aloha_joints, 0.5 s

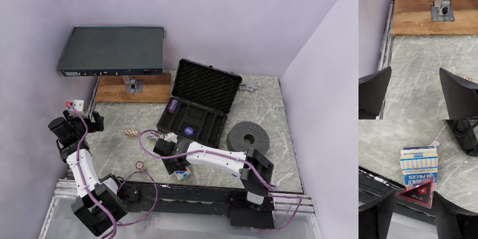R joints 70 108 82 -55 7 38, 119 34 85, 17 10 -98, 53 -85 0, 61. L joints 42 56 34 -5 37 17, 287 434 189, 93 2 -36, 2 -100 0, 83. Camera -86 30 956, 46 1 -89, 6 -100 2
[0.725, 0.979, 0.593, -0.079, 0.646, 0.289, 0.95, 1.226, 1.886, 1.423, -0.954, 0.126, 0.668, 0.70]

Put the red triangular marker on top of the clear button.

[0.725, 0.979, 0.593, -0.079, 0.646, 0.289, 0.96, 1.216, 1.889, 1.351, -0.881, 0.123, 0.667, 0.53]
